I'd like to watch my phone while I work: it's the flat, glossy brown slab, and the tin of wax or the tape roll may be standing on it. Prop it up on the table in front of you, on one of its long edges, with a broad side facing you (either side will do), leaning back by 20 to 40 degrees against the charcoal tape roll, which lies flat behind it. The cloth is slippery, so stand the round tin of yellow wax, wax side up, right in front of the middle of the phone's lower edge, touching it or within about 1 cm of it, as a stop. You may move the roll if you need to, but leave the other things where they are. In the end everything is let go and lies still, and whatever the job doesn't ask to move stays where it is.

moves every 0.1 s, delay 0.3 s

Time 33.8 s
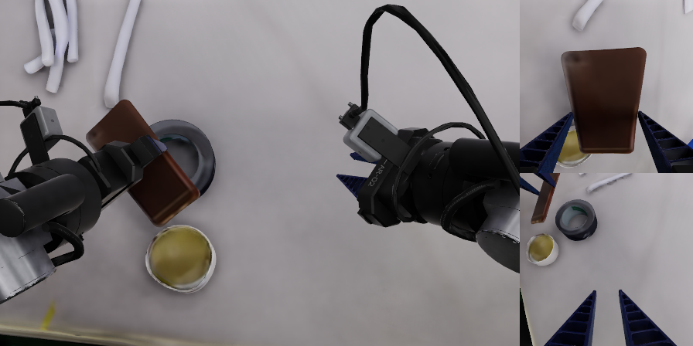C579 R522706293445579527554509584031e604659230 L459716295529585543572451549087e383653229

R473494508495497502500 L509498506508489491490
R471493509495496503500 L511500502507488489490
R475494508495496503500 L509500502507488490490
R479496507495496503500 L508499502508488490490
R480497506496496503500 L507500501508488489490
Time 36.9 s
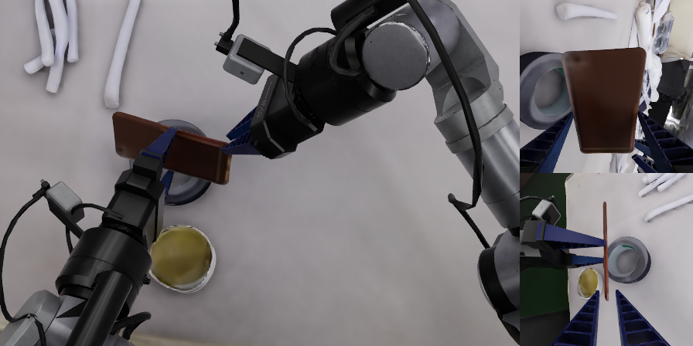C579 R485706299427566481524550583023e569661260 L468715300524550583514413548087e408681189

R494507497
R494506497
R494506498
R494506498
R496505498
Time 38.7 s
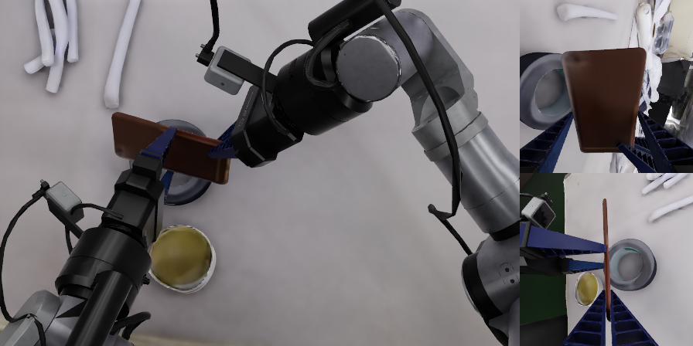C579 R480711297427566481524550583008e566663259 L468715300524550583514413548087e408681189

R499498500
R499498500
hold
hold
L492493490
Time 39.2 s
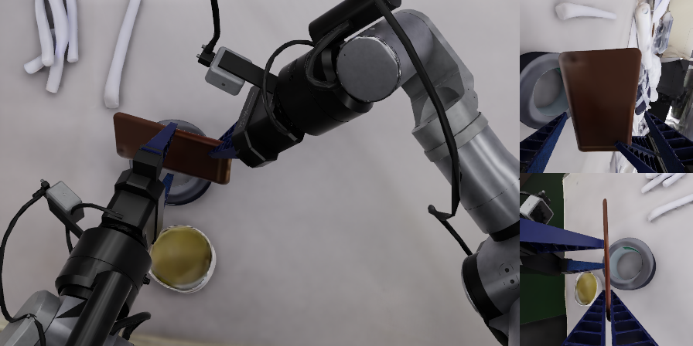C579 R481712297428566481524550583008e566663259 L468714300524550583514413548103e407680189

L485485480
L474485487
L468487500
L470489505
L471490506
L468491508
L473493508e485483501
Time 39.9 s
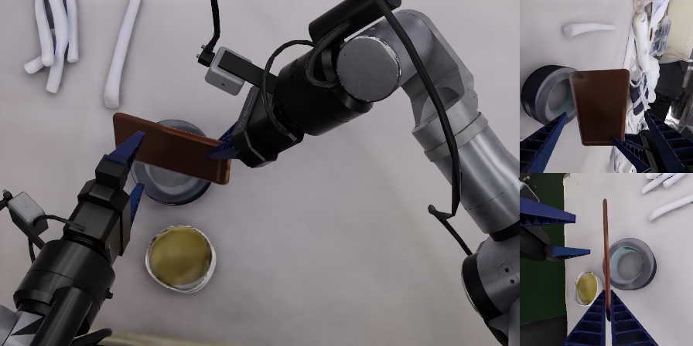C579 R481711297428566481524550583008e566663259 L458709296524550583514413548103e398672185

R499502496503493499493 L475494507e488485500
R497505492505486499493 L473494506
R497508489505484499493 L474494506
R498510490505485499493 L479496505
R499513489504486499493 L484496504
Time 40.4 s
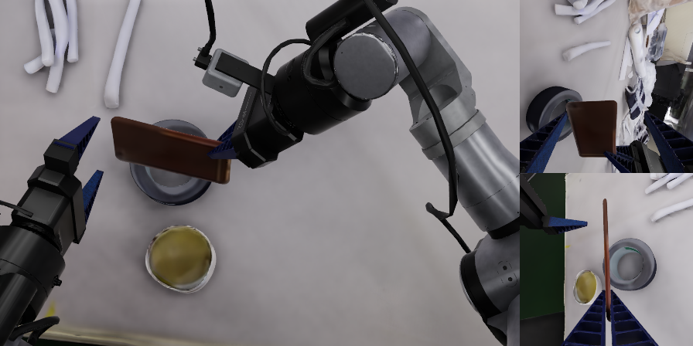C579 R480712297429567478518547586008e564662260 L445705300525550583514413548103e388663187

R499515488504487499493 L486497503
R501520487503490499493 L488498503
R501521488502493499493 L490499502
R501517491501497499493 L494499501
R501515493 L497500500
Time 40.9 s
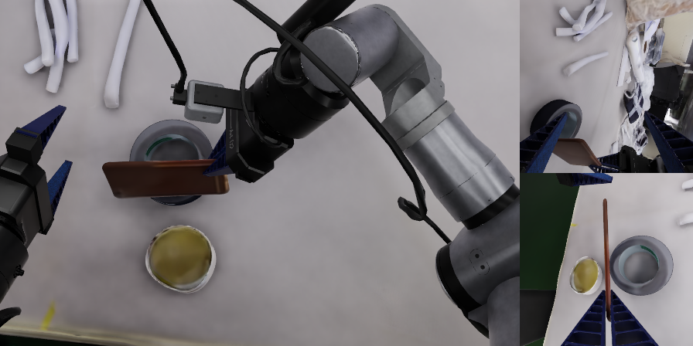C579 R479717291436570467495539592008e558661262 L436702302524550583514413548103e383655188

R502514493
R502514493
R501511494
R501509495e503499500
R502508495e503498501
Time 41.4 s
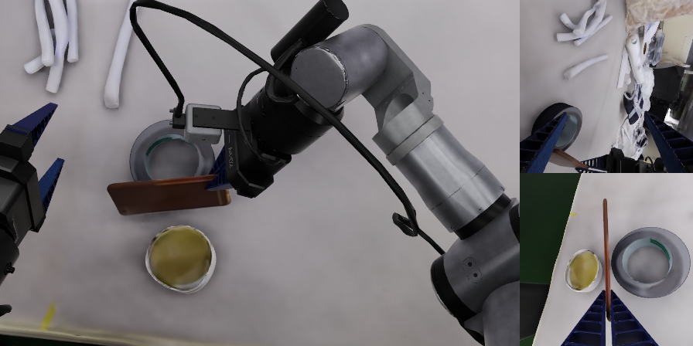C579 R479724288438571466491537592008e558664260 L434702302524550583514413548103e382653188

R503508497
R501507497
R501508496
R501507496
R501504497
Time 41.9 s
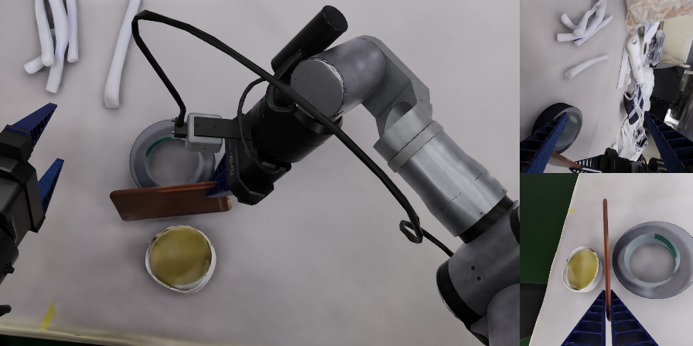C579 R479728286438571466491537593008e559664260 L434702302524550583514413548103e382653188

R501503498
R501502499
R502502499
R502502499
R501502499
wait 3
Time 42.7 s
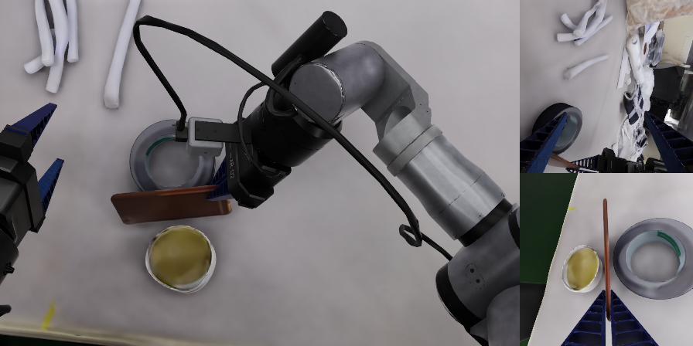C579 R479729285438571466491537592008e559665259 L434702302524550583514413548103e382653188

hold
R500503498
R500506497
R500505498
R500504499
R500505499
R500506499
R499505500
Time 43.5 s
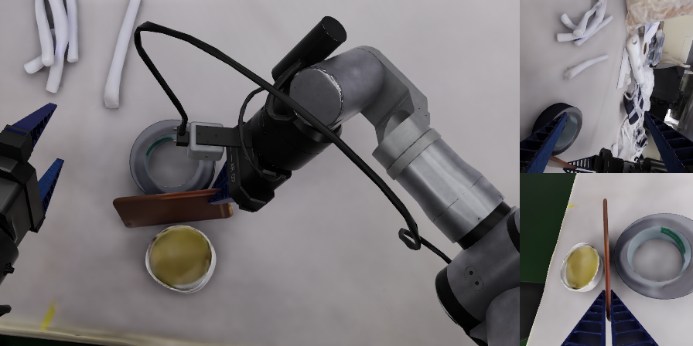C579 R479731284439571465491537592008e559666259 L434702302524550583514413548103e382653188

R500505500
R500500500
hold
hold
hold
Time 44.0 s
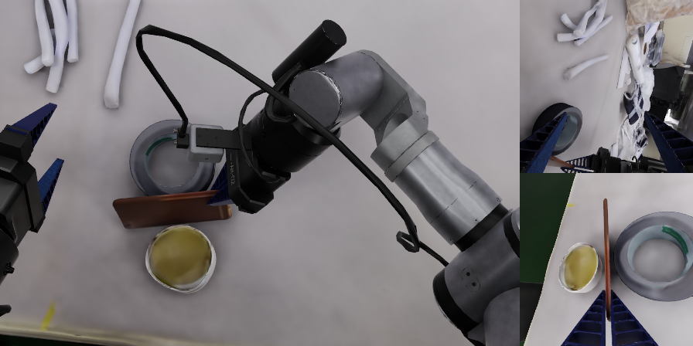C579 R479733284438571465491537592008e558666258 L434702302524550583514413548103e382653188

R501501500500500500523
R501501501500500500523
R500501501500500500517
hold
hold
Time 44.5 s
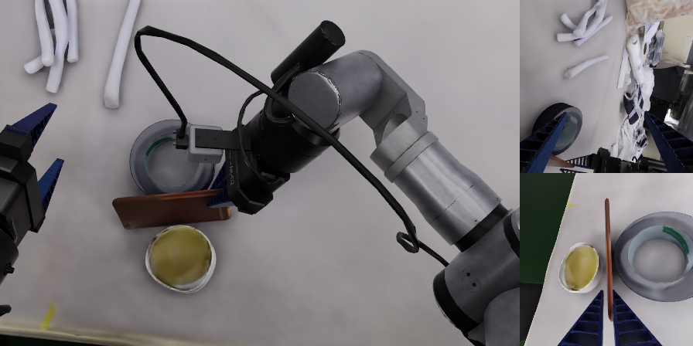C579 R479733284439571465491537592021e558666258 L434702302524550583514413548103e382653188

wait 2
R506492504
R513484508
R517480511
R516480510
R516480510
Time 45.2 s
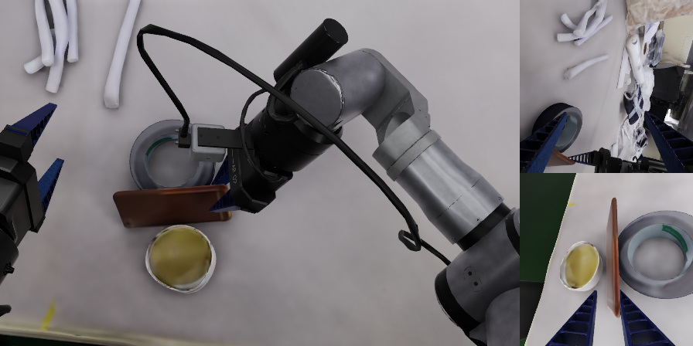C579 R481731285439571465491538592030e559666259 L434702302524550583514413548103e382653188

R516480510
R509488506
R503496502
hold
hold
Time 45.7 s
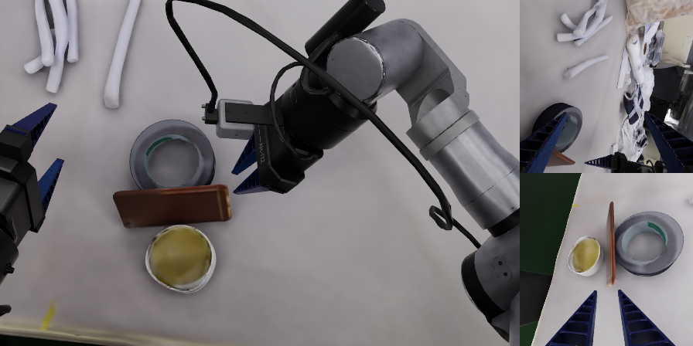C579 R489722289439571465491537592030e565662261 L434702302524550583514413548103e382653188

hold
hold
hold
hold
hold
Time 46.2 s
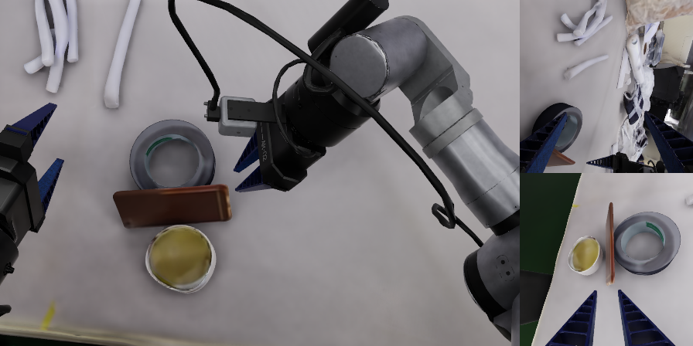C579 R489722289439571465491537592030e565661261 L434702302524550583514413548103e382653188

hold
hold
hold
hold
hold
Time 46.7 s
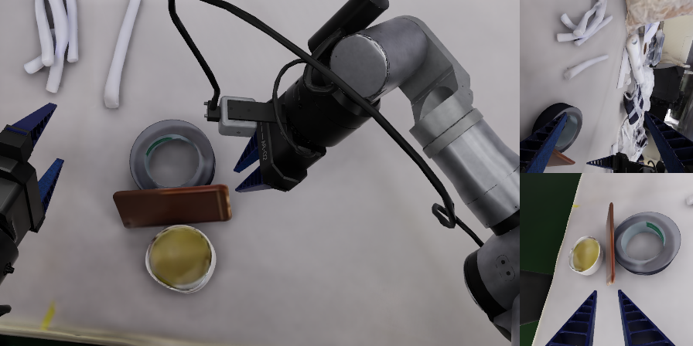C579 R489721289439571465491537592030e565661261 L434702302524550583514413548103e382653188

done
